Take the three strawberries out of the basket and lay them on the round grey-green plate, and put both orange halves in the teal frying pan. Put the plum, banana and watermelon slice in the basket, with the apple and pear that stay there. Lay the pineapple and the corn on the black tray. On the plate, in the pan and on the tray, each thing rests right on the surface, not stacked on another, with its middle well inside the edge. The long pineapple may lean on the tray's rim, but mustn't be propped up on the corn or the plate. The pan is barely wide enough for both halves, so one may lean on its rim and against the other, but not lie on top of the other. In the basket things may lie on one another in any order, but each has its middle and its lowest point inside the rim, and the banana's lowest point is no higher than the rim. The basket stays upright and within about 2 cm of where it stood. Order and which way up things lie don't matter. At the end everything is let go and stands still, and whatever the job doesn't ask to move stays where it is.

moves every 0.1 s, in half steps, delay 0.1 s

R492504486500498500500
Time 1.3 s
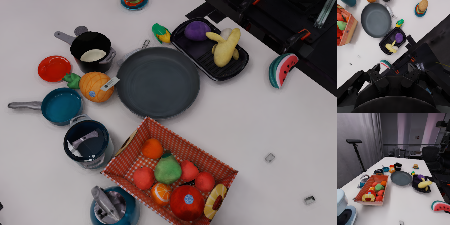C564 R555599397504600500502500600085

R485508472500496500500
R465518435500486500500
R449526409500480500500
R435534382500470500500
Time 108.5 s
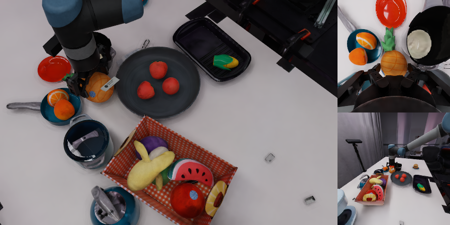C564 R451673357500600500554500584077

R503496498500500500460
R503496498500500500460
R503496498500500500460
R503496498
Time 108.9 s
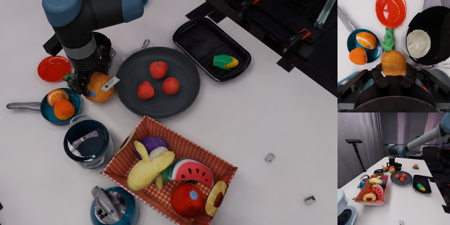C564 R451673358500600500555500584070

R501496497
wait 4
R502482499
R502466496
R501436495
R499416494
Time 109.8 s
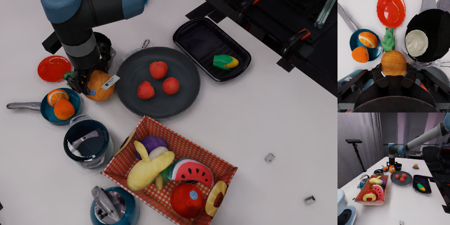C564 R452669357500600500554500584070

R502384499502504503490
R507368503503508505490
R531380516506512506490
R550408528506512506490
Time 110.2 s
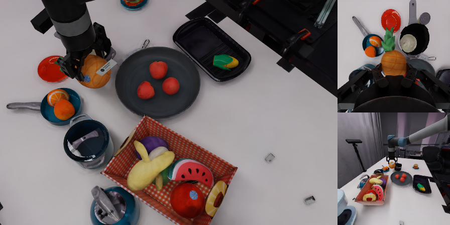C564 R453649357499600502556499583070

R587456547506514506490
R609486560504514507490
R629514569505516509490
R628520572505516509490
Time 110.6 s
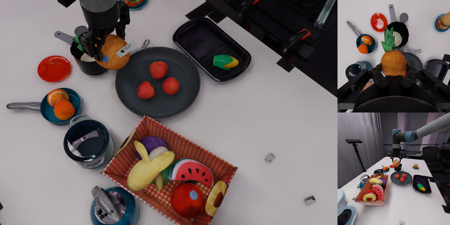C564 R469642366496600505563499578070

R629526574507516507490
R631526573506516506490
R631528573507516507490
R631528573507516507490
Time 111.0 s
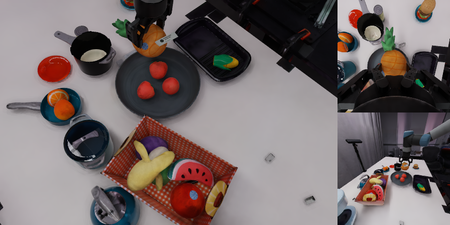C564 R493646378492599510570499571070

R630528575507514507490
R631528573506512506490
R625538571503512505490
R619546565503512505490
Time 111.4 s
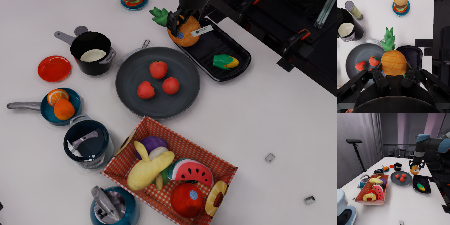C564 R518651391489598514576499565070

R584560550503510505490
R555566532505508504490
R520562514
R509552506
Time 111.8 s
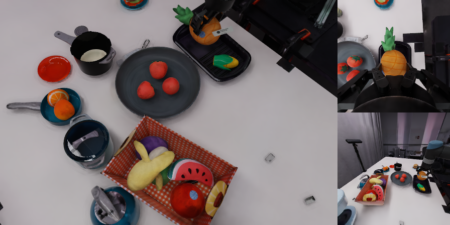C564 R532662399487598517579500561070

R501540502
R501536502
R501522502500500500515
R501510502500500500515
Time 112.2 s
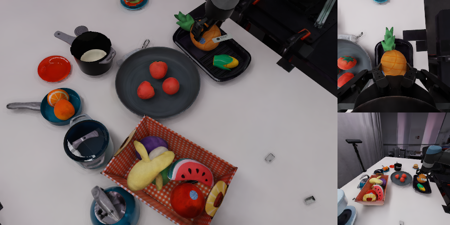C564 R532668400486598517579500561070

R501502502500500500515
R501502502499502498511
R501504502
hold
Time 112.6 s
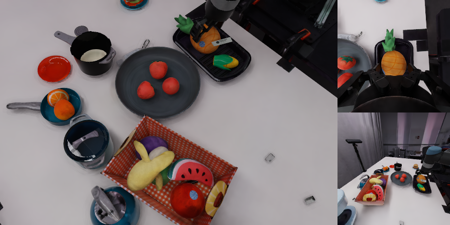C564 R532669400487598517580500561085

hold
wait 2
R500488500
R500474500
R500440500
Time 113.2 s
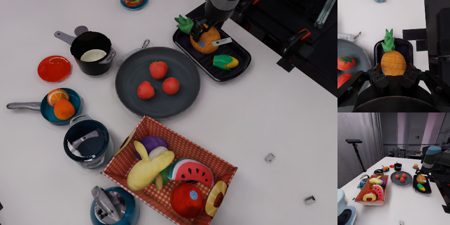C564 R533668400487598517580500560085

R499416498499500498500
R498388497488500491500
R498378497478500483500
R496386498473500483500
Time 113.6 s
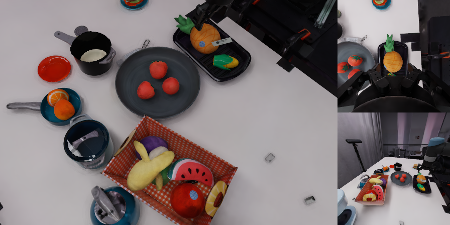C564 R533653400491599513580499560085

R496400498477500486500
R496434498486500492500
R499452498492500495500
R499478498
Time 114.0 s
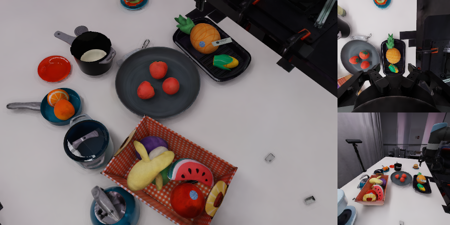C564 R533638400500600501580499560085

R497486499
R497496499
R497496499
hold
